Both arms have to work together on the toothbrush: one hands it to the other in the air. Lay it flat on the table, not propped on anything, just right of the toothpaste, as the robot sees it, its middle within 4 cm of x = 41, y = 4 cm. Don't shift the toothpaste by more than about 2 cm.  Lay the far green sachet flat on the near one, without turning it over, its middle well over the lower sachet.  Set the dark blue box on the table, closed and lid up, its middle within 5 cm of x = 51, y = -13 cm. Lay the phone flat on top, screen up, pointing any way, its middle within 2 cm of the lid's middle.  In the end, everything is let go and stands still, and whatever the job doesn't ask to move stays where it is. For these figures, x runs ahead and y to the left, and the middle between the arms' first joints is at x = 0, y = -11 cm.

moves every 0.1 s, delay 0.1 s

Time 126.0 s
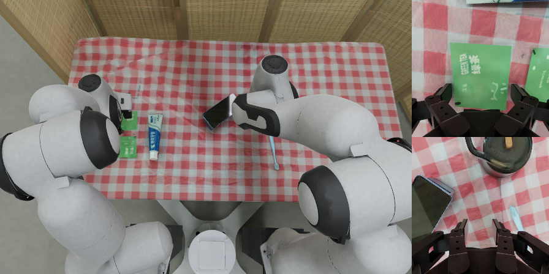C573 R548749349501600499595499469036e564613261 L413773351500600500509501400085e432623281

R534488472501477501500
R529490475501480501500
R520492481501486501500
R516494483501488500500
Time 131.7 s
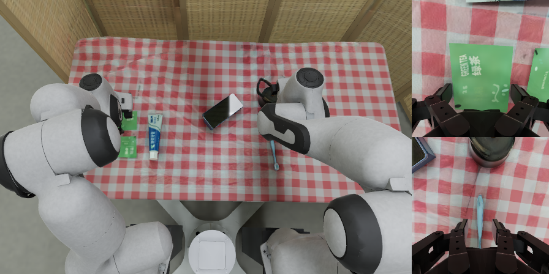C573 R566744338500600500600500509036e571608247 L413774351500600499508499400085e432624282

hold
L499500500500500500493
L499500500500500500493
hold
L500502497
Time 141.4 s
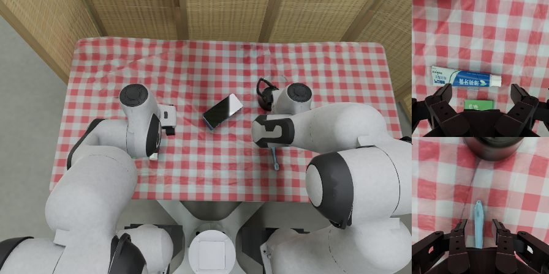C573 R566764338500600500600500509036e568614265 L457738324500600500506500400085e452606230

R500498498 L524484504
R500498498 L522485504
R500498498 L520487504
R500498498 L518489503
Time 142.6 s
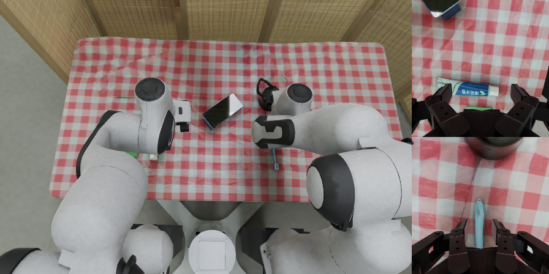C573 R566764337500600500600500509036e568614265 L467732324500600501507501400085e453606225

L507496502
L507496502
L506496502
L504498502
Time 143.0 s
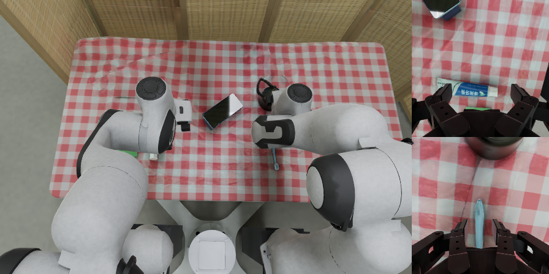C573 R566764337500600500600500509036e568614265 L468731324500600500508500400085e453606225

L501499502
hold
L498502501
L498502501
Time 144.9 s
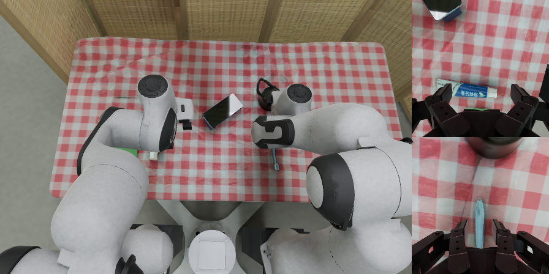C573 R566765337500600499600500509036e568614265 L469730325500600499509499400085e452606225

R500517503
R501518505
R501518506
R501516507
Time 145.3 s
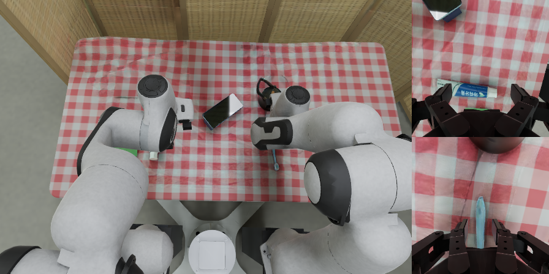C573 R566767336500600498600500509036e568615267 L469730325500600499509499400085e452606225

R501513507
R501510508
R501508508
R501508509
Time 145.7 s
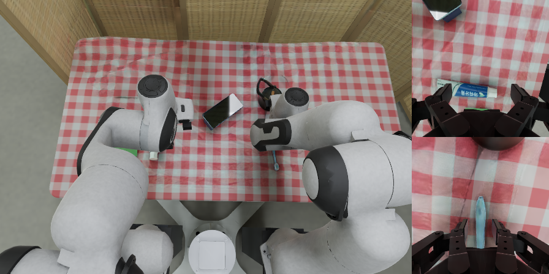C573 R566769335501600498600500509036e568616269 L469730325500600499509499400085e452606225

R501507508
R501507507
R501506505
R500504503
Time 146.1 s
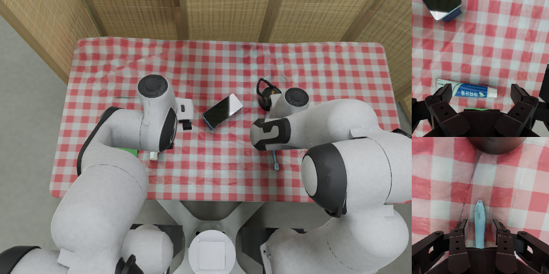C573 R566770337500600500600500509036e568617270 L469730325500600499509499400085e452606225

hold
hold
hold
hold
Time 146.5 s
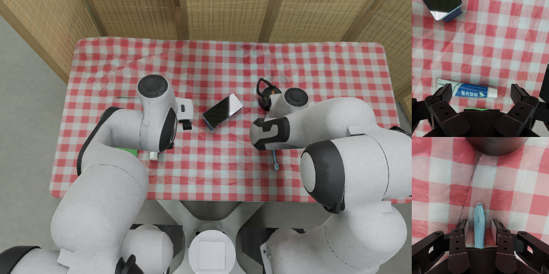C573 R566771337500600500600500509036e567618272 L469730325500600499509499400085e452606225

R500497499500500501464
R500496499500500501464
R501497499500500500468
R503497498500500500478
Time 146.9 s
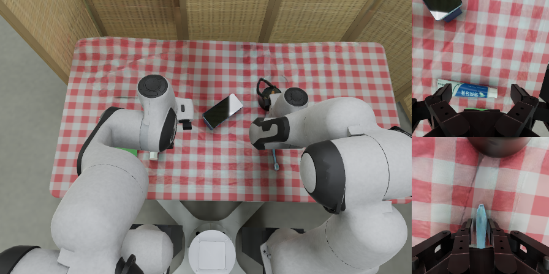C573 R565771338500600500600500509022e567618271 L469730325500600499509499400085e452606225

R500498498500500500485
R500498497500500500485
R500498498500500500485
R500498498
R500498498
R500498498
R500498498
R500498498
R500498498
R500498498
R500498497
R500498497
R500499498
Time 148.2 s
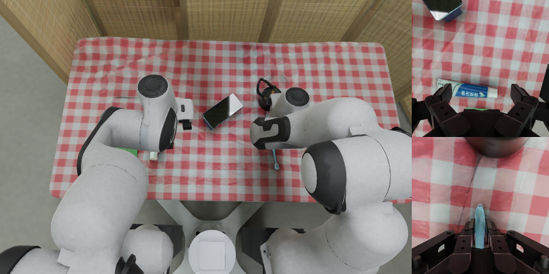C573 R566771338500600500600500509015e568617271 L469730325500600499509499400085e452606225

hold
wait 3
R500490500
R500479500
R500464500
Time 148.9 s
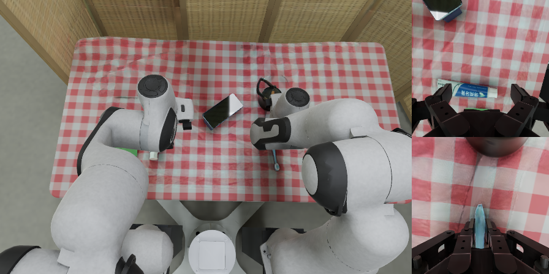C573 R566770337499600501600500509015e568616269 L469730325500600499509499400085e452606225

R501453498
R502459497
R502458496499502499490
R502460494498504498490
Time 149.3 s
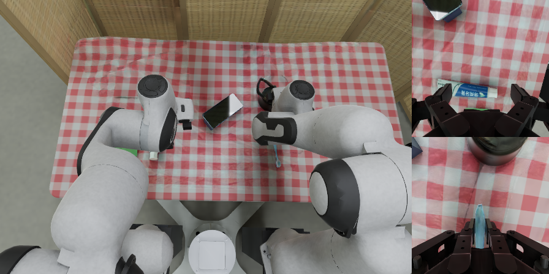C573 R565759339498600501600502509015e569612261 L469730325500600499509499400085e452606225

R499466493498509498490
R496470493498514498490
R492480492498519498490
R488488491497522498490
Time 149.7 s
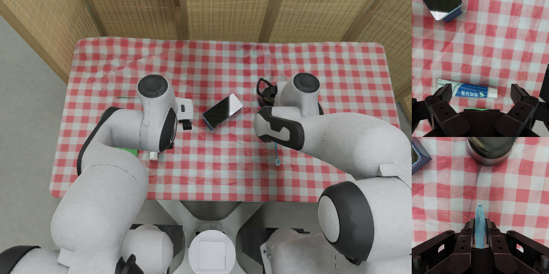C573 R564750338498600500600502502015e570609253 L469730325500600499509499400085e452606225

R486493491497525498490
R485496491497526498490
R485496492497527498490
R485496492497527499490
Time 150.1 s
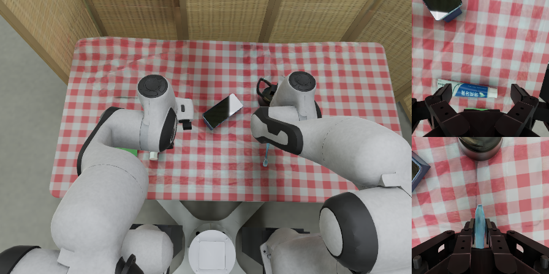C573 R560747336498600499597502476015e569608249 L469730325500600499509499400085e452606225

R484495492497527499490
R484495492497527499490
R483495492497528500490
R482495492498528501490
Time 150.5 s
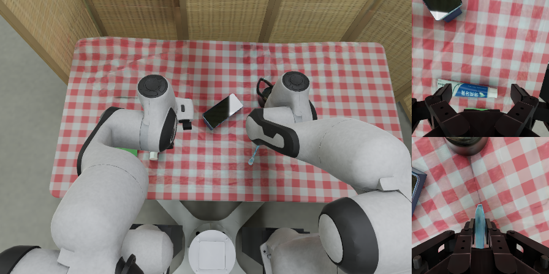C573 R556746334498600497589500455015e569608248 L469730325500600499509499400085e452606225

R481495492498528501490
R481495491498528501490
R481494491498528501490
R481494491498528502490
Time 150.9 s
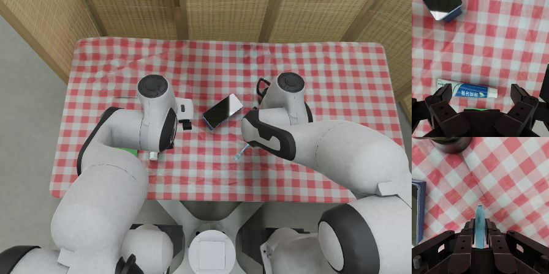C573 R550745332496600497572500430015e568607246 L469730325500600499509499400085e452606225

R481494491498529502490 L514500501500501497460
R481494491498529502490 L528499502500501493460
R483495492498526501490 L543499502501502489460
R484495493498524501490 L553498503501502486469
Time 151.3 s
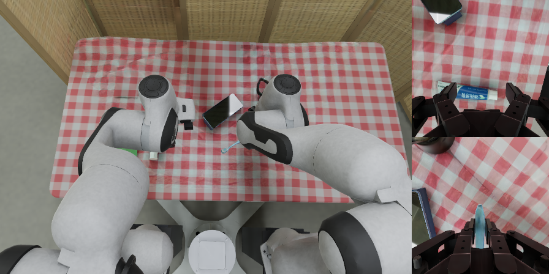C573 R546744331494600497553501415015e568607244 L470730325501600500508500400071e452606225

R485496494498521501490 L553498503501502486479
R486496494498520502490 L553497504500502485488
R486496494499520502490 L554497506500502485500
R486496494499520502490 L554497507500502485500
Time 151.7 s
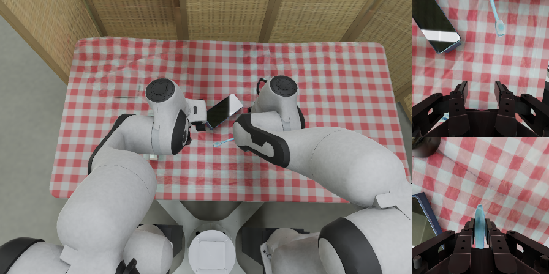C573 R542743330493600498534500406015e567607243 L484730324513599501506500400040e452606226

R485496494499521501490 L555501508500502486500
R484496495500521502490 L556505508499502487500
R486497496500519501490 L549506507499502489500
R490498497500513501490 L543511507499501491500
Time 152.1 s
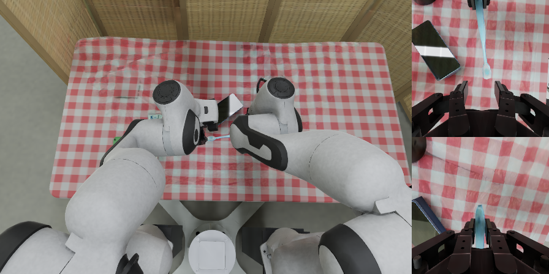C573 R538742328491600498513499401015e567607241 L500731324527596502504501400039e452606231

R494499499501508501490 L537513507499501493500
R496499500501505501490 L533514507499500495500
R496499501501504501490 L529511506499501496500
R496500502501503501490 L526510506499500496500
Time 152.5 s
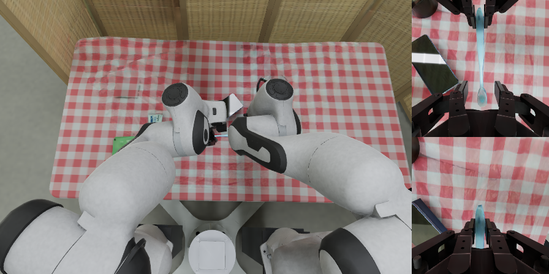C573 R537741327490600498506499400015e567606240 L507735325531595501504500400039e453606237

R496500502 L523509505499500497500
R497500501 L520508505499500497500
R498500501 L519508504
L518507504
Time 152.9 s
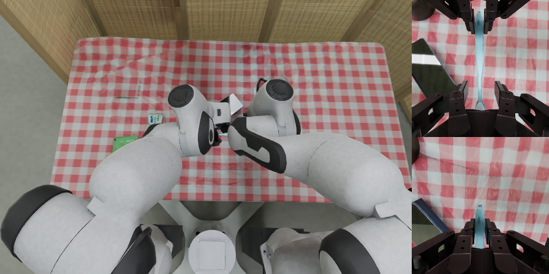C573 R536741327490599499504499400015e567606240 L511738325531595501504500400039e455606242

L518507504
L518506504
L517503504
L515501503
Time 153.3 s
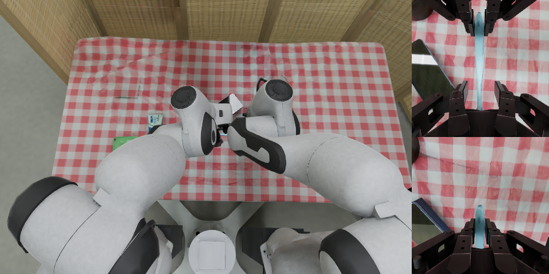C573 R536741327490599499504500400015e567606240 L512740325531595501504499400039e456607244

L514499503
L513498503
L513498503
L512498503
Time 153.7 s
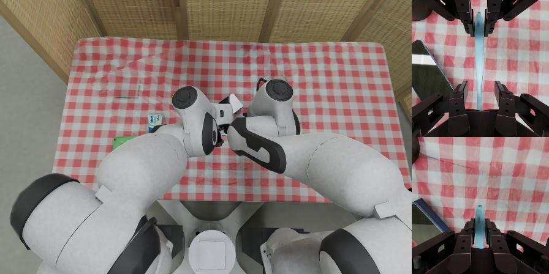C573 R536741327490599499504500400015e567606240 L513741326531595500504499400039e456607245

L511498502
L507499502
L504500501
hold
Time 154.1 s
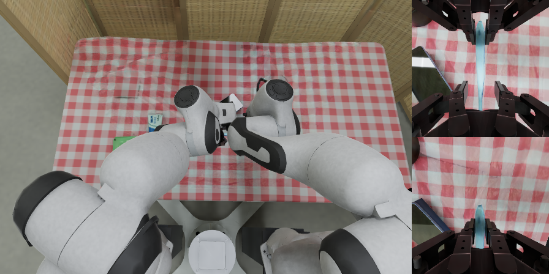C573 R536741327490599499504500400015e567606240 L516740326534594500504499400039e457607246

hold
hold
hold
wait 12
L499498499501500500460
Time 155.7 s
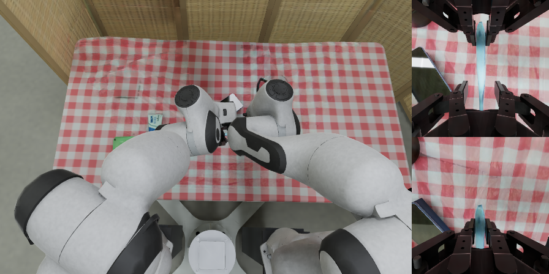C573 R536741327490599499504500400015e567606240 L516741326534594500504499400039e457607247

L499497499501500500460
L499497499501500500464
L499497499501500500474
L498498499500500500484
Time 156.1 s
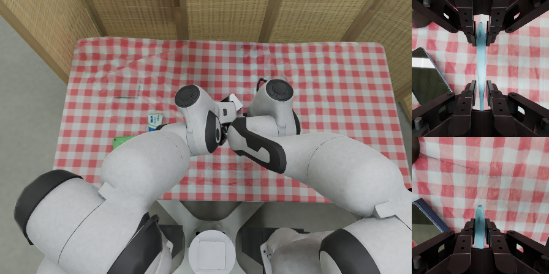C573 R536741327490599499504500400015e567606240 L516740327534594500504499400016e457607247

L498498499500500500490
L498498499500500500490
L498498499500500500490
L498498499
L498499499
L499499499
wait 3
R501501500500500500525
R501501500500500500525
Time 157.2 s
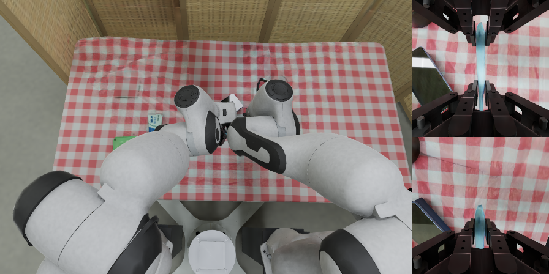C573 R536741327490599499504500400015e567606240 L516740326534594500504499400010e457607246

R501501500500500500525
R501501500500500500516
R500501499500500500507 L500503498
L501504499
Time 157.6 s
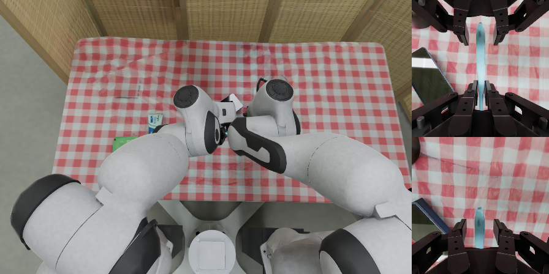C573 R536741328489599499504500400040e567606240 L516739327534594501504500400010e456607245

L501503500
L501502501
L501502501
L501502501
L501502502
L501502502
L501502502
L501501502
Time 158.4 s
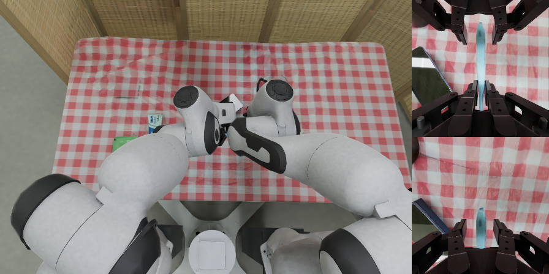C573 R536741327490599499504500400040e567606240 L515740326534594500504499400010e457607245

R501491500 L502500502
R503482500 L502500503
R511476498500500499540 L497501504501505500490
R519470495500500498540 L492502505501511499490
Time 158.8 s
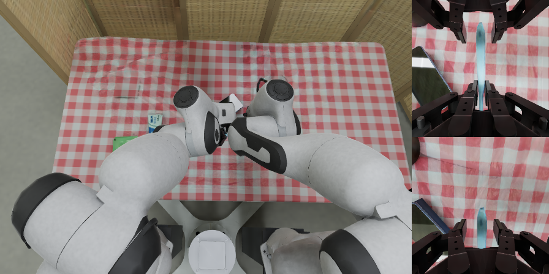C573 R537740327489599499504500400042e567606239 L515740326534594500503499400010e457607246

R532474491500500497540 L485504506500517499490
R544480488500499496532 L480505507499521499490
R538487487500499496523 L485504506499516499490
R541493484500499495514 L484505506500518500490
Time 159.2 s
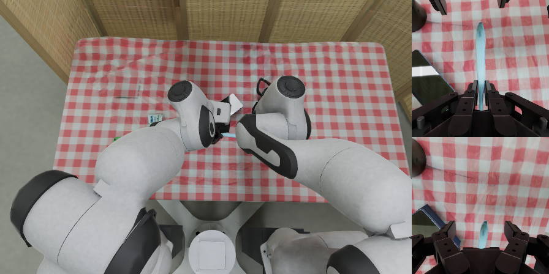C573 R544735327490600500503500400075e569606233 L511741327535594495488500401010e456608248

R543496483500499495505 L484506505500520500490
R537497484499499495500 L486505504500518500490
R541497484499499495500 L484505505499519500490
R544497484500499495500 L481506505499521500490
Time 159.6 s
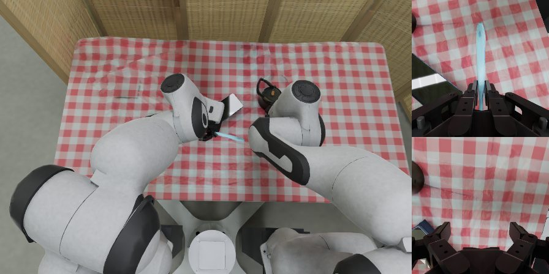C573 R554735324494600500503500400085e571606228 L507742329535593490471500404010e455608251

R538496485500499495500 L484505505499519501490
R541496484500500495500 L483505506499520500490
R544496484500499495500 L482506506499521500490
R537496486500499496500 L485505504499518500490
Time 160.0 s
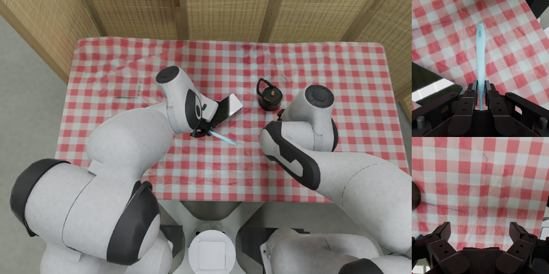C573 R565736321497600500503500400085e571606225 L502743330534593483453501412010e455609255

R526496489500499497500 L482506505499520501490
R514495492 L479507505498523501490
R507495494 L476507507498527501490
R504495495 L475507508498528500490
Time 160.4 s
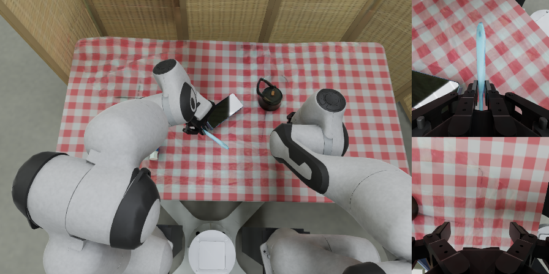C573 R572736319498600500503500400085e572606223 L498745331531592477439501421010e454610259

R504495495 L474508509498528500490
R504495495 L474508509498528500490
R504495496 L474508509498529501490
R503496496 L475508509498529501490
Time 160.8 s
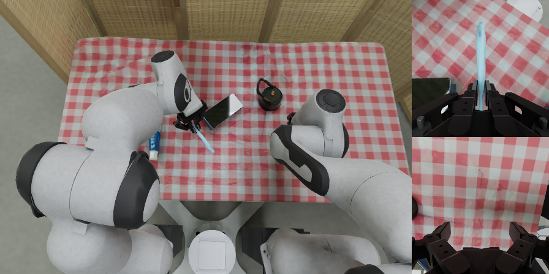C573 R573736318500600500505500400085e572606222 L489747334524591467417501444010e453613265

R501497498 L475508509498529501490
L475508509498529501490
L474508509498529501490
R498501500 L474507509497529501490
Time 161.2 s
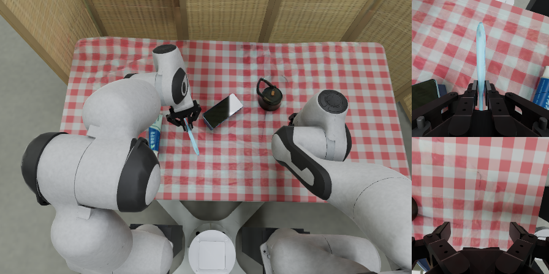C573 R573735317500600500505500400085e572606220 L483749335515591461406501466010e453615270

R498502501 L477511509498526502490
R499501501 L479514509498523502490
L485523507498517502490
L489529505498512502490
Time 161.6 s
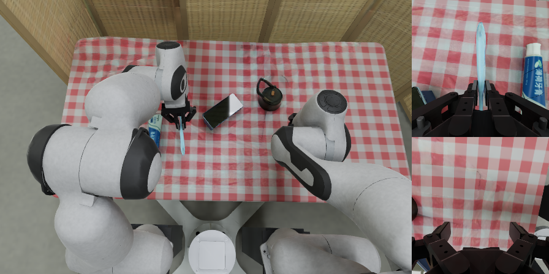C573 R573735317500600500504500400085e572606220 L475753338504590457400501494010e453618276

L494524504499507502490
L496525505500504502490
L498523506502503502490
L498522507503502502490
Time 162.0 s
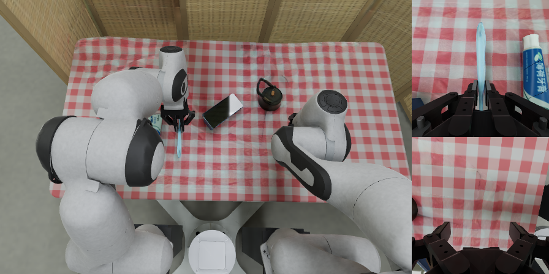C573 R573735317500600500504500400085e572606220 L474759337501589454400501500010e453621280

L498518507503502502490
L498515506503502502490
L498513506502502502490
L499512507503502502490
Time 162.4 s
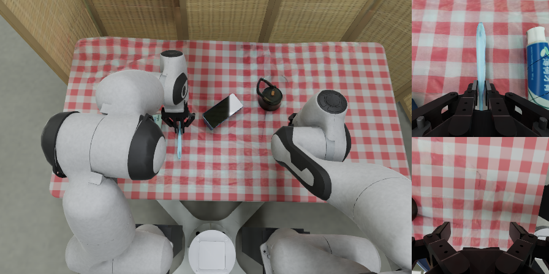C573 R573735317500600500504500400085e572606220 L473765337501589454400501501010e453624284

L499512507503502502490
L499509507503502502490
L499508506502501502490
L499508506502501502490
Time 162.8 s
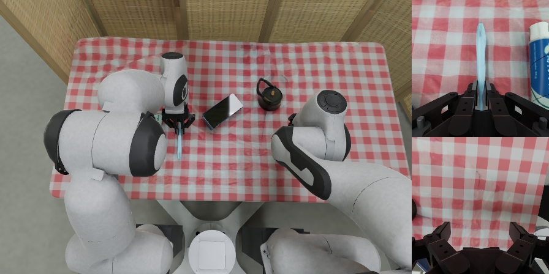C573 R573735317500600499504499400085e572606220 L473768337501589454400501501010e453625285

L499507506503501502490
L499507506503502502490
L499505506503502502490
L499504506503502502490
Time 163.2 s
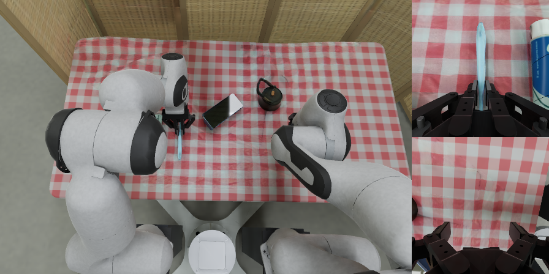C573 R573735317500600500504500400085e572606220 L473769338501589454400501501010e453626286

L499503506503502502490
L499502506503502502490
L499502506503501502490
L499502506503501502490
L500502504
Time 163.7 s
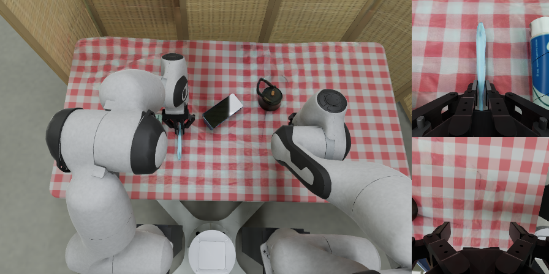C573 R573735317500600500504500400085e572606221 L473770338500589455400501501010e453626287

L501501502
hold
hold
L502500499
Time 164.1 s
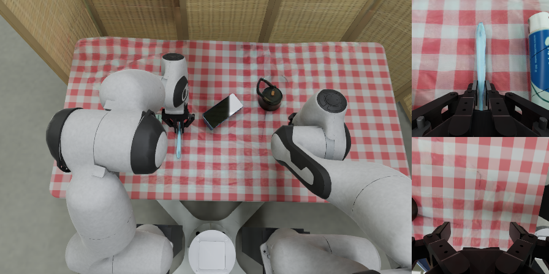C573 R573735317500600500504500400085e572606221 L473770339499590456400500502010e453626287

L502500499
hold
hold
hold
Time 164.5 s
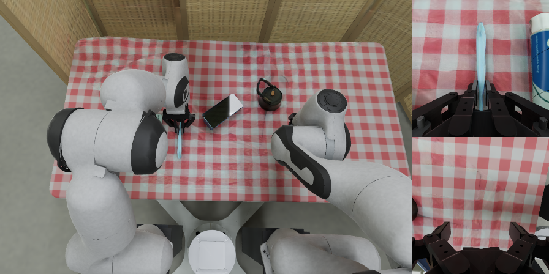C573 R573735317500600500504500400085e572606221 L473770339499590456400499502010e454626287

hold
hold
L499500499500500500520
L499500499500500500520
L499500499500500500520
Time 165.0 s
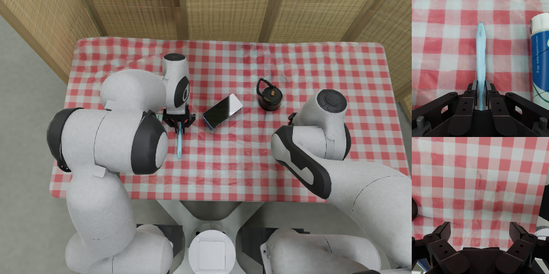C573 R573735317500600500504500400085e572606221 L473770339499590456400499502010e454626287

L499500499500500500510
hold
hold
hold
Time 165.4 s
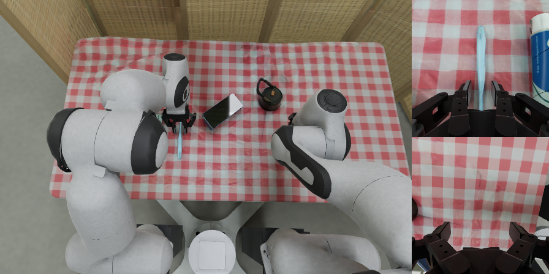C573 R573735317500600500504500400085e572606221 L473770339498590456400499502030e454626286

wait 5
L499489502
L498479503501501499500
L492463501505501499500
L487448499509501499500
L478435490514501499500
L471427482519501499500
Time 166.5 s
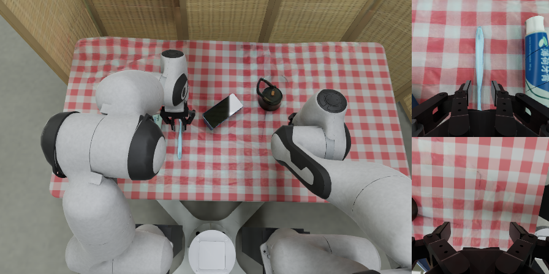C573 R573735317500600500504500400085e572606221 L472763341499592461400499501030e453622281

L466424475522501499500
L464424470524502500500
L463425468525502500500
L464427467526502500500
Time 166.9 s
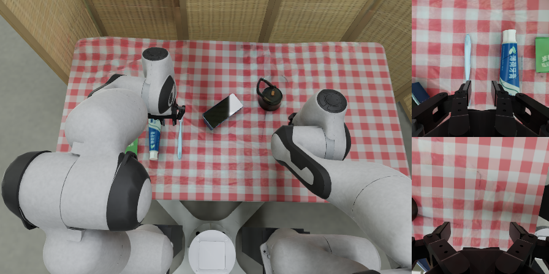C573 R573735317500600500504500400085e572606221 L463744339499598480400499500030e450610258

L474447472519502500500
L484467477512502500500
L493485484506502500500
L497497491502502499500
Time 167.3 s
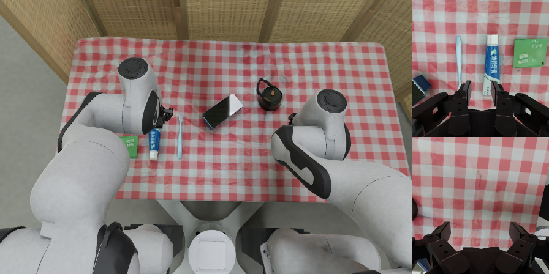C573 R573735317500600500504500400085e572606221 L456728333499600499400499500030e448606233

L498501496
L499501498
hold
hold
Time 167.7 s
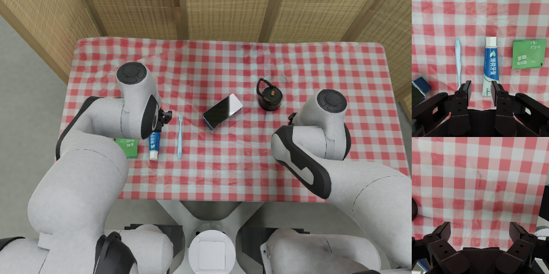C573 R573735317500600500504500400085e572606221 L456728332499600500400499501030e448606230

hold
hold
L501498500
L501498500
